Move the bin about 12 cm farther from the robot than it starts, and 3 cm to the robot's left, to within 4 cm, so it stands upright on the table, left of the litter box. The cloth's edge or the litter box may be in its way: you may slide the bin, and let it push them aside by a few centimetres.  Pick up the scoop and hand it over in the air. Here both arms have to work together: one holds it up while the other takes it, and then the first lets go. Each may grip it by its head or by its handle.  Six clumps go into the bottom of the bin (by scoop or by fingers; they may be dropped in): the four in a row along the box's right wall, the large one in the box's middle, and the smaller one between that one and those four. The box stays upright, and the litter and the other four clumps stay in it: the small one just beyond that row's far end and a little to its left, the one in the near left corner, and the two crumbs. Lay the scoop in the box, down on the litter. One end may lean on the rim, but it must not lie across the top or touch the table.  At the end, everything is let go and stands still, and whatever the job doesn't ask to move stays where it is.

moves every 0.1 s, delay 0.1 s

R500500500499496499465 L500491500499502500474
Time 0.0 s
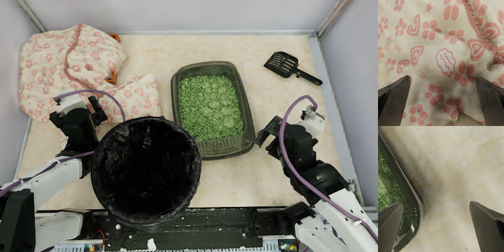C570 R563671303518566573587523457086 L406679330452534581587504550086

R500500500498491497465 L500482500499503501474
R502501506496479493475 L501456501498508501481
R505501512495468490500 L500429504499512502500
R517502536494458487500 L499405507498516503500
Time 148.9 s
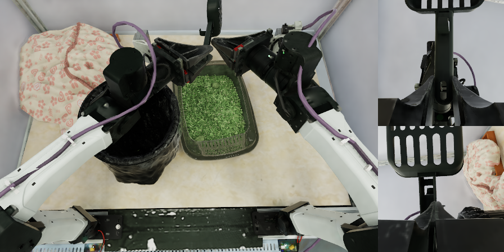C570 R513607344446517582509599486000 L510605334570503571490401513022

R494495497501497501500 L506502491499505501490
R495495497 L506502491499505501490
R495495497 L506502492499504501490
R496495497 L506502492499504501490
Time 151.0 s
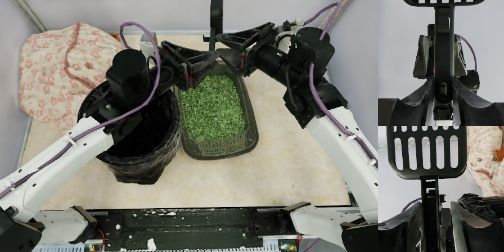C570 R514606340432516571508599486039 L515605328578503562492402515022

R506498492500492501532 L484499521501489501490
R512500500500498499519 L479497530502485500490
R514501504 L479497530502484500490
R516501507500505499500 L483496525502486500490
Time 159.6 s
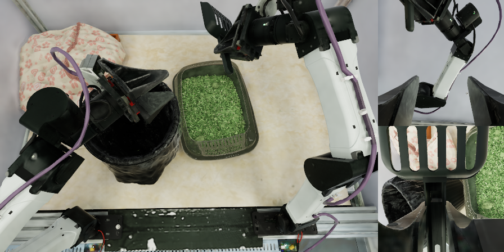C570 R515624340443572540580560506022 L488596308574500567490401512064

R517578453494475445490 L502509503497501502500
R518570462496479452490 L502508503497501502500
R520563470497483457490 L502507503
R520545481498488467490 L502505503
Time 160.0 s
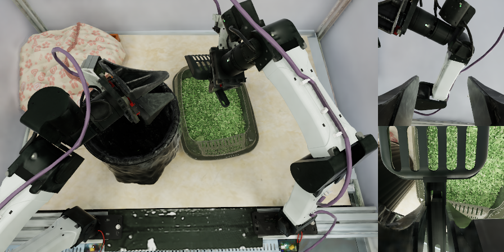C570 R514644328469591527594524525022 L488598308575502566491401513064

R518528489500492476490 L501502502
R515513495500495485490
R514505496500498490490 L500496500
R511501496499499494490 L500495500
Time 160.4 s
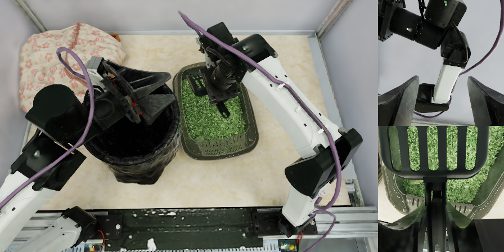C570 R517653325488596526594503533022 L489600308575505566493402516064

R509501495498499495490 L500495500
R507501494498499496490 L500495500
R507501494498499496490 L499495500
R506501494498499497490 L500495500
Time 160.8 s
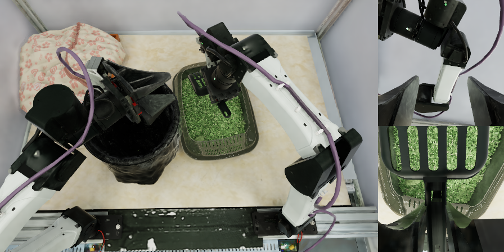C570 R518653326489596527594501533022 L489600308575505566493402516064

R505501493497499497490 L500496500
R504501493497499498490 L500496500
R503500495 L500495499
R501500497 L500496500
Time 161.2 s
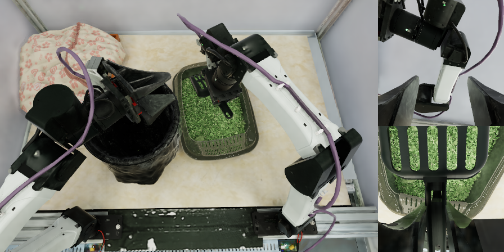C570 R519654325491596526594500534022 L489600308575505566493402516064

L500496500
L500497500
L500498500
hold
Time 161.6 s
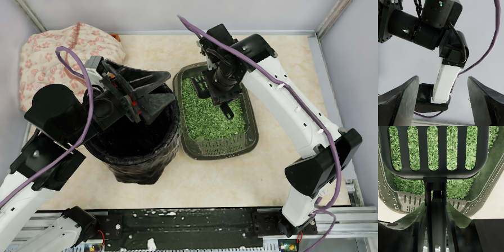C570 R519654324492597524594499534022 L489599308575504566492401515064

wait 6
R498507501
R498514501
R497530502
R495541504
R494540509504500503490
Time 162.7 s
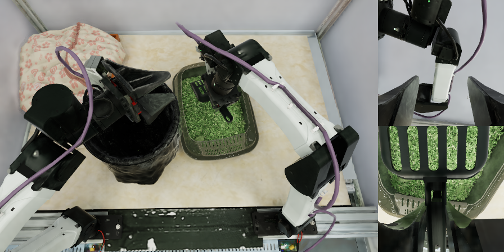C570 R520661323494598521594498534022 L489599308575504566492401515064

R492534514507500505490
R490528520510500506490
R490525524511500506490
R492523523512500506490
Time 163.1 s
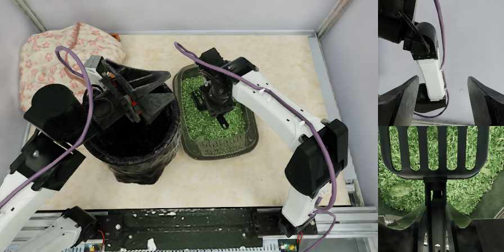C570 R519676324494597522594498535022 L489599308575504566492401515064

R493523522512500506490
R496524518512500506490
R497521517513500506490
R497518517515501506490
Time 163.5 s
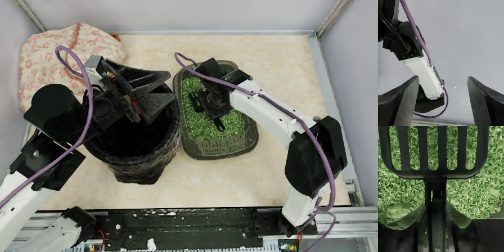C570 R518685326491596527594499535022 L489599308575504566492401515064

R498516516516501506490
R500513513514501505490
R501511512513501504490
R501504511510501503490
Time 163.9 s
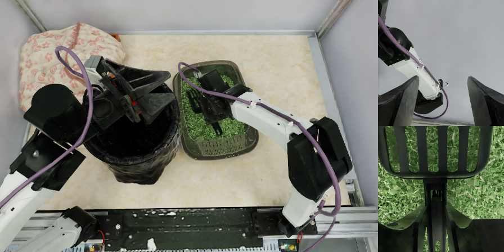C570 R517692328485592537594501535022 L489599308575504566492401515064

R501501509508501501490
R501500509506501500490
R502500508505501500490
R503500506504501500490
